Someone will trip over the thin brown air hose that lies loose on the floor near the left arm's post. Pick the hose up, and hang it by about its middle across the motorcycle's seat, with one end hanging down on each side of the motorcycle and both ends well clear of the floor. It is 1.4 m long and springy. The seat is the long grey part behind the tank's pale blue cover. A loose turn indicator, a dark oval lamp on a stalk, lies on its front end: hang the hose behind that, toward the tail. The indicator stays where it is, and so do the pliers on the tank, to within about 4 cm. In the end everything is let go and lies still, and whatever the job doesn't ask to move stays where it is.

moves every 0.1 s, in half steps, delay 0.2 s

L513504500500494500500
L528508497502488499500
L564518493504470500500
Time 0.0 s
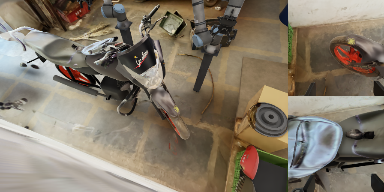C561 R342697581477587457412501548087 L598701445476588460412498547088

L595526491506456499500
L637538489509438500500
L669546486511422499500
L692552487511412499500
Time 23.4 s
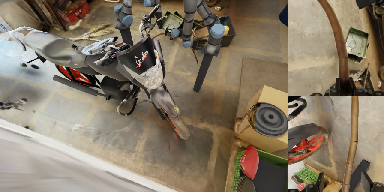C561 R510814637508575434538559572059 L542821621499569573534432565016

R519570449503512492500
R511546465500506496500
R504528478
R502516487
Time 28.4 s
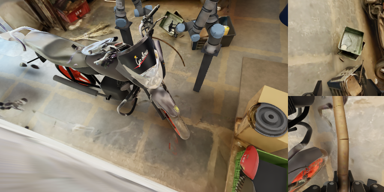C561 R478812599499589455542542581017 L551800610498568573534432565071

R309392447537502514490
R308382470537506514490
R312374491539508513490
R312368504539510513490
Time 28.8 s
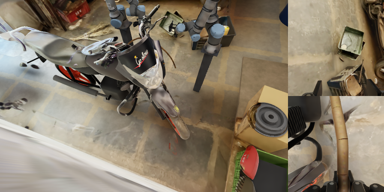C561 R456801589492594468539532586017 L552800610498569573534432565071

R312366513539510513490
R313364517539512513490
R313362522540512515490
R313362522540512515490
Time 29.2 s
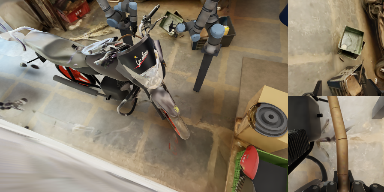C561 R431784588485598486541519589017 L552801610498569573534432565071

R314360524540512515490
R315360523539510513490
R316358525537510514490
R319356525535508515490
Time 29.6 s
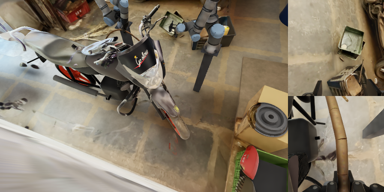C561 R411769590478598501544509589017 L552801610498569573534432565071

R324350527531504515490
R327346528527500517490
R332340528521496518490
R337338529517494518490
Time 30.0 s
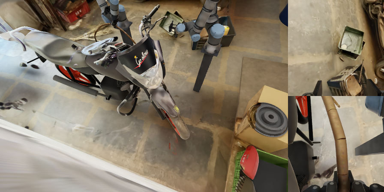C561 R390752592472595515546499589017 L552801610498569573534432565071

R340334530513490520490
R342332531511488521490
R344332530511488521490
R344330530511488521490
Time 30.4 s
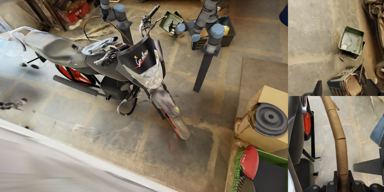C561 R370733595465591521544496590017 L552801610498569573534432565071

R344330530510488519490
R344330530510486519490
R355342529509488518490
R366354528509488518490
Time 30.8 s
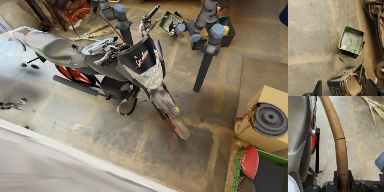C561 R351713598456587523540496592017 L552801610498569573534432565071

R392382523507490514490
R415408520507494512490
R444440514504496507490
R466464509
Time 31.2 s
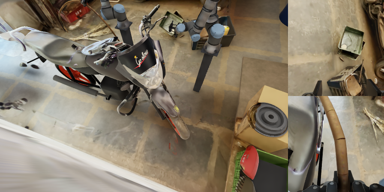C561 R335695601449583523535496593017 L552801610498569573534432565071

R482480505
R490490503
R496494502
hold
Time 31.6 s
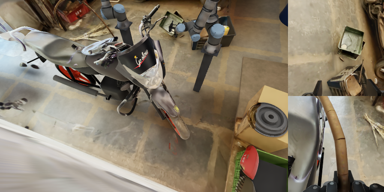C561 R330690602446581524534495594017 L552801610498569573534432565071

hold
hold
hold
hold
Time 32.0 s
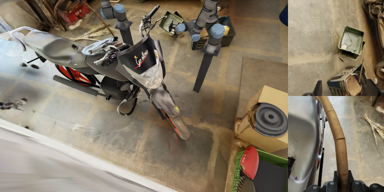C561 R330689602446581524534495594017 L552801610498569573534432565071

hold
hold
hold
hold
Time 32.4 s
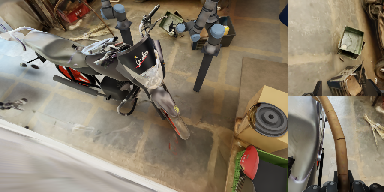C561 R330689602446581524534495594017 L552801610498569573534432565071

hold
hold
hold
hold
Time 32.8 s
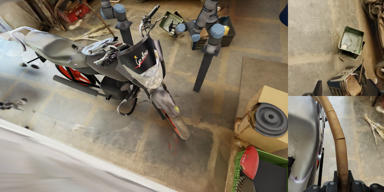C561 R330689602446581524534495594017 L552801610498569573534432565071

hold
hold
hold
hold
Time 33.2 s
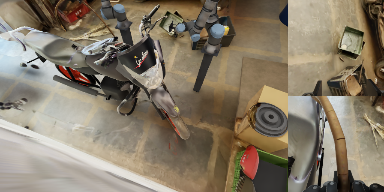C561 R330689602446581524534495594017 L552801610498569573534432565071

hold
hold
hold
hold
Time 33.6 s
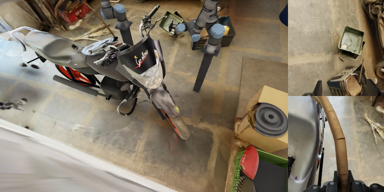C561 R330689602446581524534495594017 L552801610498569573534432565071

hold
hold
hold
hold
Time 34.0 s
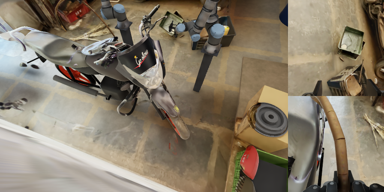C561 R330689602446581524534495594017 L552801610498569573534432565071

hold
hold
hold
hold
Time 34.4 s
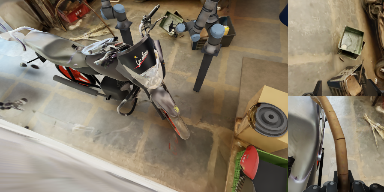C561 R330689602446581524534495594017 L552801610498569573534432565071

hold
hold
hold
hold
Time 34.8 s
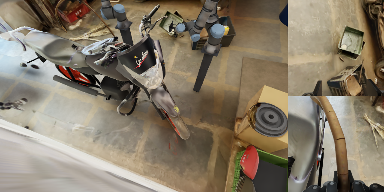C561 R330689602446581524534495594017 L552801610498569573534432565071

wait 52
R487492500499494503490
R471482502499490503490
R437456501498478505490
R405434505498466505490
R371408505497454508490
R347390506496444509490
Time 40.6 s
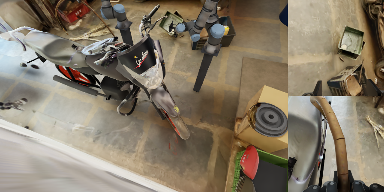C561 R327687602445581521530496595017 L552801610498569573534432565071

R330376508495438512490
R319368509496434514490
R314366508496432514490
R310368505496428514490
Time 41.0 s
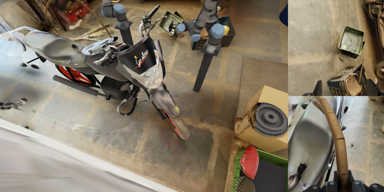C561 R307674602439579505506499600017 L552801610498569573534432565071

R320386498498424513490
R331404488497422511490
R351436475499420507490
R370462464500420504490
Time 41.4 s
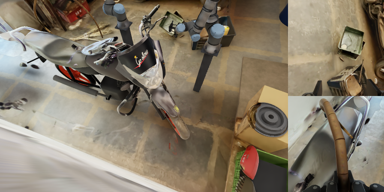C561 R289662602438578488481500598017 L552801610498569573534432565071

R388488455501420502490
R401506450503420501490
R410516446504420498490
R414522444504420498490
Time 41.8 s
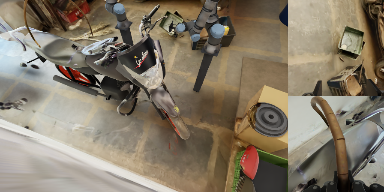C561 R273656598445577468449499586017 L552801610498569573534432565071

R417528442504420495490
R419534441504422495490
R418564435511426492490
R418592430517430489490
